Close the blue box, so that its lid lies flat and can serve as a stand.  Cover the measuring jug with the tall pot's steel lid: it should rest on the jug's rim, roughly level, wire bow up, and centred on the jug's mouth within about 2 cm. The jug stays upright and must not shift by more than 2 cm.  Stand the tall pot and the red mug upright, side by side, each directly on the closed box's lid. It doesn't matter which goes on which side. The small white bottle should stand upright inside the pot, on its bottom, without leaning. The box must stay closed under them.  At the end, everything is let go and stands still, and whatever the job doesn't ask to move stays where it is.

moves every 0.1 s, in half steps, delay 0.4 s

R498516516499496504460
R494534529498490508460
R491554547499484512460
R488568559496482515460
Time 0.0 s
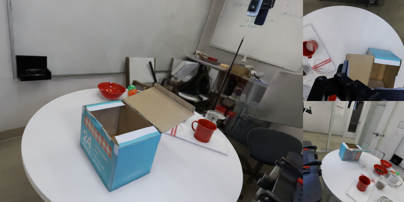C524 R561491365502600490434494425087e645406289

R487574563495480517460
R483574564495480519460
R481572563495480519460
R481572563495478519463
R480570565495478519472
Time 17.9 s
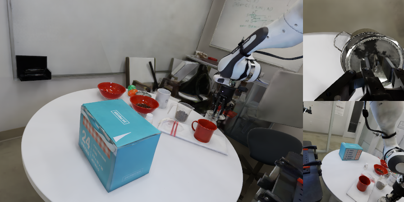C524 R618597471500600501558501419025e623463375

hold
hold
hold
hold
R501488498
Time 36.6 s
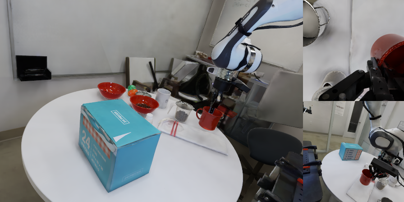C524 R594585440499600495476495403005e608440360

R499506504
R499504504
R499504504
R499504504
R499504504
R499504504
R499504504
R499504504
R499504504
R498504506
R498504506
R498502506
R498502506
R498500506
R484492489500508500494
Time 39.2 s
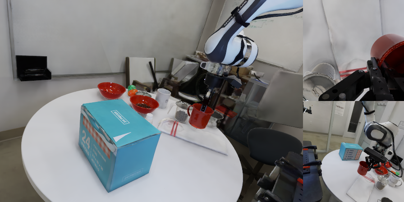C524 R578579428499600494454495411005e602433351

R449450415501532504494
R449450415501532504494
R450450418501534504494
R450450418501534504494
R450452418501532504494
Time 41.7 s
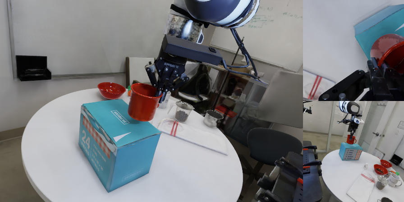C524 R519552369495600499401495484005e597415314

R490528491
R490518491
R492516492
R492516492
R494514492
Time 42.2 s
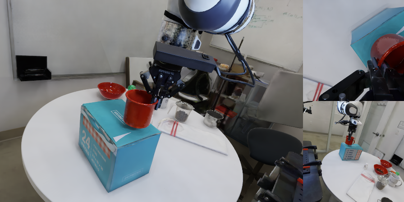C524 R517557366496600500401496489005e594417314

R494516492
R494518492
R494514492
R494510492
R495506495
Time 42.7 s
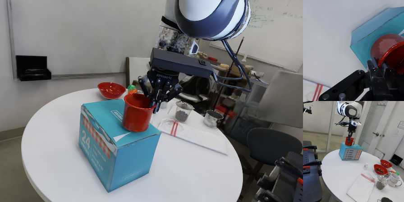C524 R517560365497600500401497489005e591418314

R495504495
R497502495
hold
hold
hold
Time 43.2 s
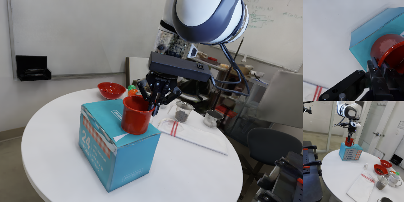C524 R517561365496600500401497490005e590419314

hold
hold
hold
hold
hold
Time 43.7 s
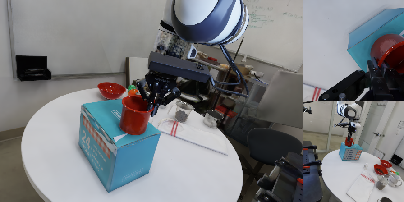C524 R516562365495600499401495490005e590419314

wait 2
R502500499500500500526
R502498499500500500526
R501498498500500500525
R502498499500500500516
R502498499500500500507
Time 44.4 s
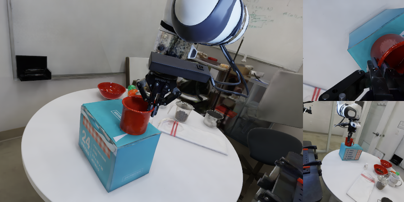C524 R516562365495600499401495490006e590419314

hold
hold
R501474498
R500450500
R513436512
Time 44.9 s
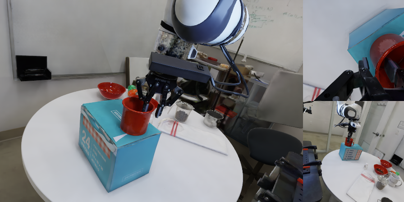C524 R516562365495600499401495490032e591419314

R530430525
R554448544500498494500
R571466559500496494500
R579488567500494492500
R582500570500494492500
R579508569498494491500
R575510568498494491500
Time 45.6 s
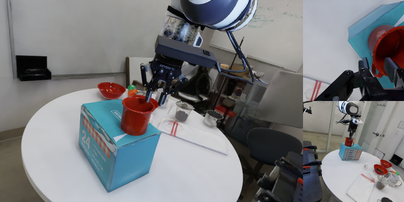C524 R517553369492600500401492490032e596416314

R571516567500494494500
R568520568500494494500
R566528570500494494500
R562532571500496494500
R559536572499496496500
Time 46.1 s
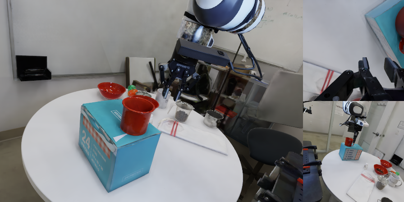C524 R531553383494600500401494488032e599415318

R554538577
R550538582501496496500
R549538586
R547538585501496496500
R547540585
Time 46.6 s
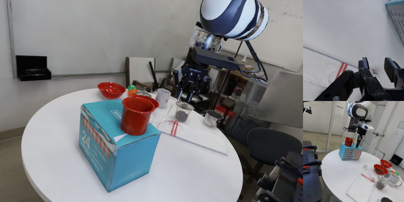C524 R544557394496600499401496485032e601416323

R545540585501496498500
R545540587
R543542586501494498500
R543542586501494498500
R543542584
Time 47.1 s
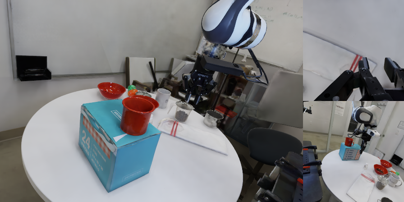C524 R556563407497600499401497484032e600420331

R543542584
R545542585501496498500
R545544585
R545544585499494498500
R545544585499494498500
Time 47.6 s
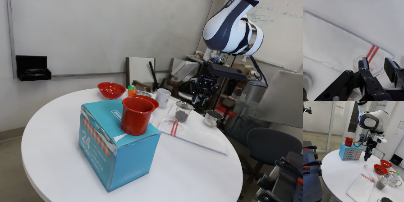C524 R568568420497600500402497481032e599425339

R543544584499494498500
R544544582496496499500
R544544581496496499500
R546544581494496498500
R546544581494494498500
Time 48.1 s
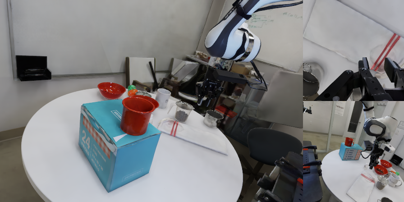C524 R579574434498600501402499479032e601432348

R546544583496494499500
R546544583496494499500
R546546581496496499500
R540544575494496498500
R535542570494496498500
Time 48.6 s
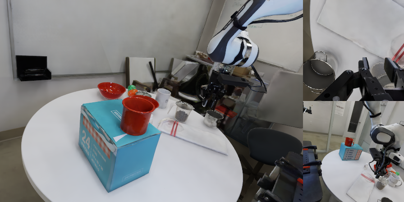C524 R590580447499600501403500477032e603440357

R527536559494494498500
R523534554496494499500
R519530545496496499500
R514526539496496499500
R507520527494496498500
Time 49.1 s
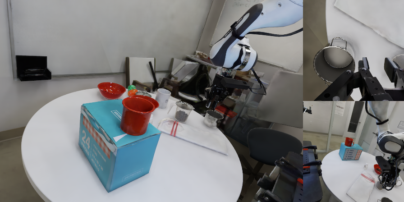C524 R600585459499600501403500476032e607449365

R504518524494496498500
R504516522496496499500
R503516518
R506516516
R506518516495498496500
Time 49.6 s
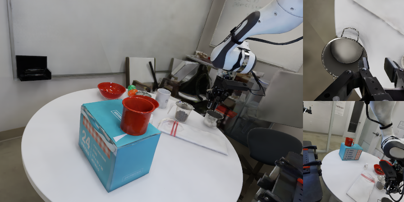C524 R605588466499600501403500475032e610454369

R504516516495498496500
R506516516495496496500
R507516519495496496500
R508516515495496496500
R507514512495498496500
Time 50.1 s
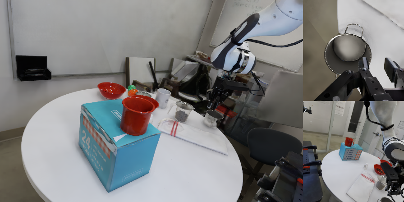C524 R606589468499600502403499474032e611457370

R504512509
R500512506497496497500
R498510506497496497500
R499510504497496497500
R501510504
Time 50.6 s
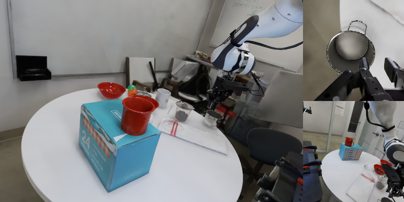C524 R607590470499600501403499474032e611458371

R503508503
R503504503
R504500501
hold
hold
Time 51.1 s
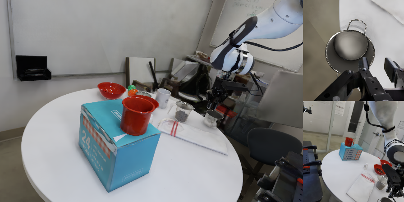C524 R607591470499600500404499473032e611460371

hold
hold
hold
R499516498
R499536496
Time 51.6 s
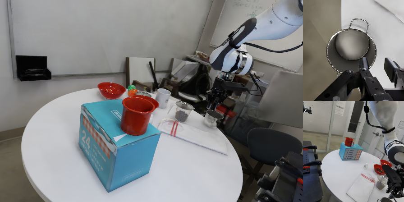C524 R607592471500600500404500472032e611461372

R497548495
R496556499
R492552506
R492546512
R492538514506504502500
R492532514506504502500
R494524515506504502500
R492522514506504502500
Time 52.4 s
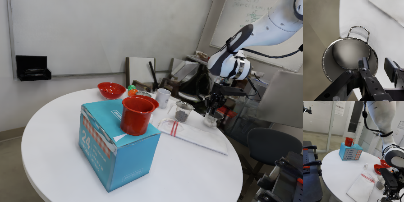C524 R607599468501600497404500471032e611465373

R492522514506504502500
R492518514505504504500
R492522512505504504500
R494524513506504502500
R494520513506504502500
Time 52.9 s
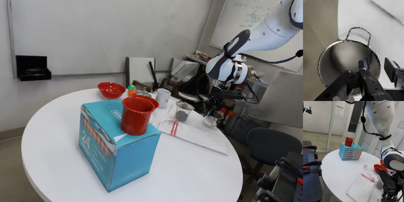C524 R607603468502600497404501471032e611469374

R492516512508504502500
R492510512508504502500
R492508512506504502500
R493506511506504502500
R495506511506504502500
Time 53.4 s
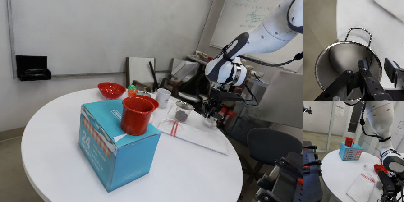C524 R607606468501600497404500471032e611471374

R495506509505504504500
R496506505
R499504502
hold
hold
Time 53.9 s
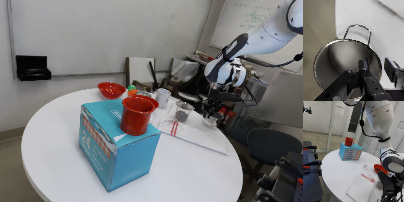C524 R607606469501600499404501472032e611471374

R496498499
R496498499
hold
hold
hold
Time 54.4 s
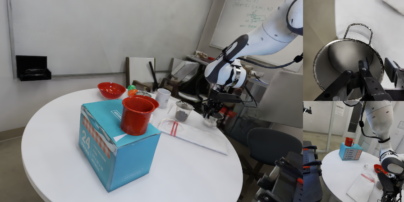C524 R607607470500600500404500473032e611472375

R500498500500498500468
R500498500501498498468
R500500500501498498471
R500500500501498498481
R501500498499498498490
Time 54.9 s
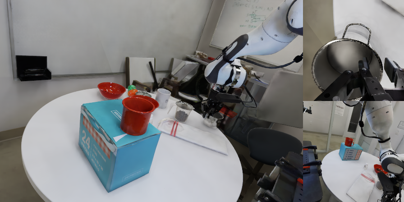C524 R606607470500600500404500474030e611472375

R501502498498498499495
R501502498498498499495
R501502498498498499495
R501480498
R501458498
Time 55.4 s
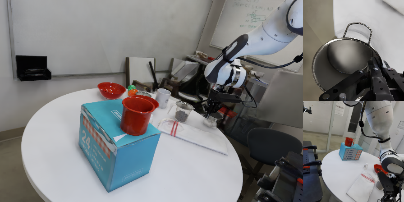C524 R606607470500600500404500474004e611472375

R501430498
R504406495
R506398487
R508400477
R510428472
R513456468495500496496
R513478468495498496496
R514490471495498495496
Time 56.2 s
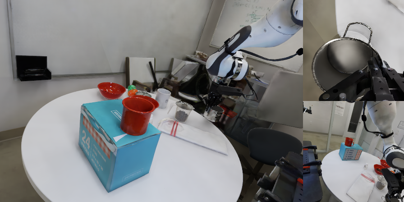C524 R605596473499600502404499473004e611467373

R513490475495498495496
R512488478
R511486482
R508486488
R504490493
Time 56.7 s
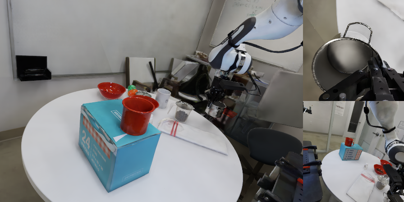C524 R605591472499600501404499473004e611461372

R501496496
hold
R499504502
R499504502
R499504504
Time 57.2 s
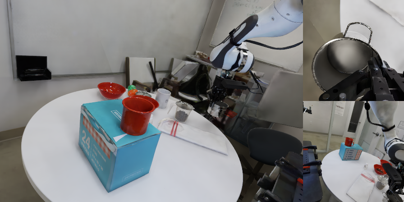C524 R606589470500600500404500472004e611459371

R499504504
R499504504
R499504504
R499504504
R499504504
R499504504
R499504504
R499504504
R499502504
R499502504
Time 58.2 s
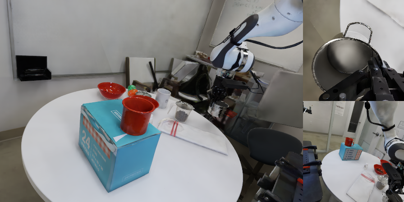C524 R606589469501600499404500473004e611458371

R498502506
R498500506
R481492495502502501496
R464482482502504501496
R445472466502506501496
R432460454500508500496
R430452444500510500496
R433446436500510500496
R437444433500510500496
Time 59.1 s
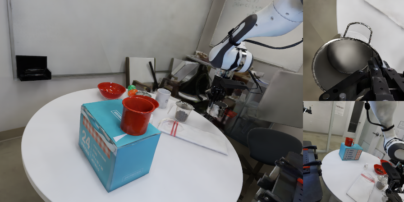C524 R603589469501600499403500474004e610458370

R440444430500510500496
R442444430502510501496
R443446428501510502496
R442448430501510502496
R444448433502510501496
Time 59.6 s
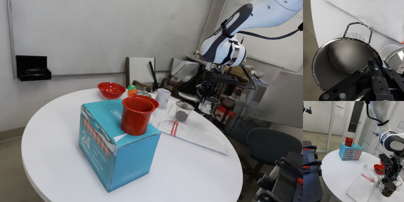C524 R588583463501600499402501479004e603453365

R444448433502510501496
R442448432502510501496
R442450432502510501496
R444450433500510500496
R444450433500510500496
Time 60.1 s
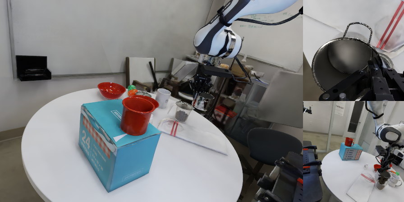C524 R574576453501600499401500485004e598445358

R444450431499510502496
R445450429498510501496
R445452427498510501496
R445454429498510499496
R443458428498508499496
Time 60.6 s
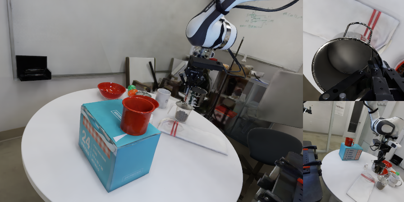C524 R559569445501600501400501491004e593440351

R443462428496508499496
R443466428496510499496
R443470428496510499496
R442472432498510501496
R439474434498510501496
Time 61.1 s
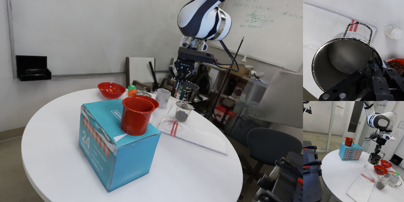C524 R544562436500600501400500497004e590436344

R439476434498508499496
R437480435496508499496
R434482436496508499496
R433486440498510499496
R430490444498510499496
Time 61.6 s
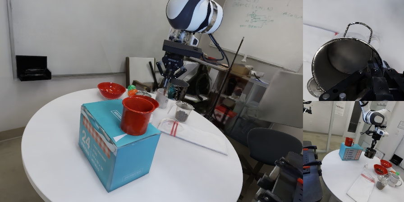C524 R530559425500600501400500503004e586434338

R430494446498508499496
R427498447498508499496
R425500448498508499496
R423502448496508499496
R421502449496508499496
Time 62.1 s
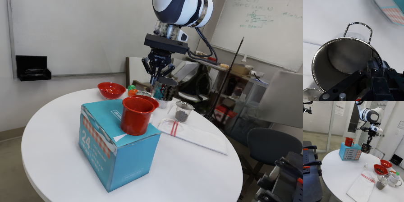C524 R516557414500600501400500509004e582434333

R420502451498510499496
R420502451498510499496
R420504451498508499496
R422504452498508499496
R422504452498508499496
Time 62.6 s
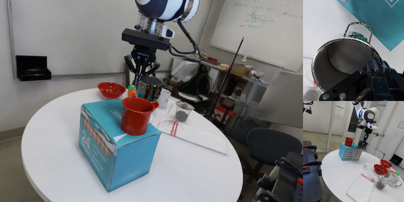C524 R501556404500600501401500515004e577437329

R429504458496508499496
R434504461496508499496
R446512471496506499496
R457518476
R469524483
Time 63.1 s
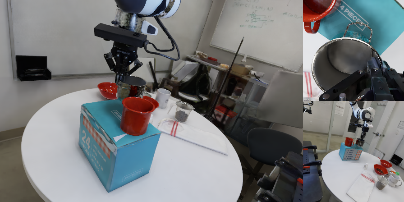C524 R486556395500600501402500521004e572442326

R478528488
R486526492
R489524493
R491516494
R491514494
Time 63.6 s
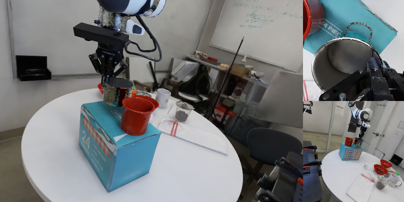C524 R477559389501600501403501524004e568447325

R493514494
R493512494
R493514494
R493516496
R491514495
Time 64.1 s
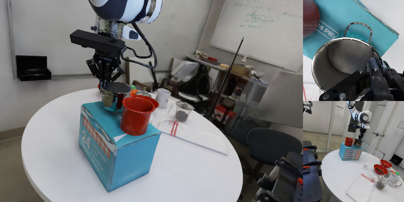C524 R477563389502600501403502524004e566450325

R491510495496502505496
R491504495496502505496
R490502497496502505496
R490500497496502505496
R490502497496500505496
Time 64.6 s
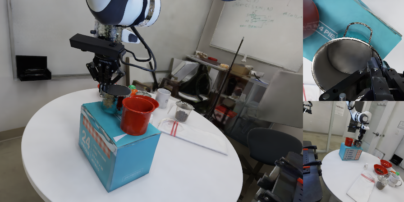C524 R477565389503600501403503524004e566451325

R490502497496500505496
R494502498
R496502499
hold
R499500498499500502528
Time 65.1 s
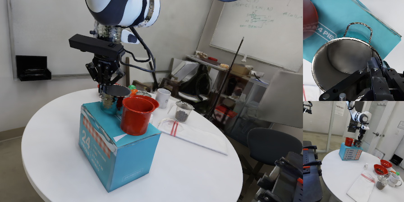C524 R477565389502600501403502524004e566452325

R499500498499498502528
R501500498500498500526
R502500499500498500517
R502500499500498500508
hold
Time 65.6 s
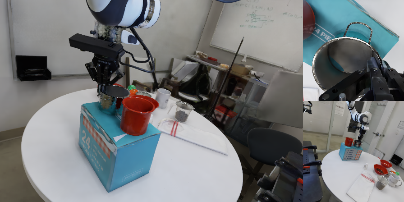C524 R476565389500600500403500526014e566452326

hold
hold
hold
hold
hold
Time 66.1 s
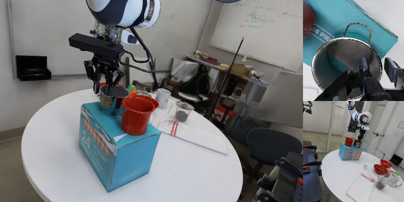C524 R476565389500600500403500525031e566451326

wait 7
R502474499
R502450499
R514430508
R529418516
R554428529497500495522
R572442540498500493522
R584464548497500495519
R590478551495500495510
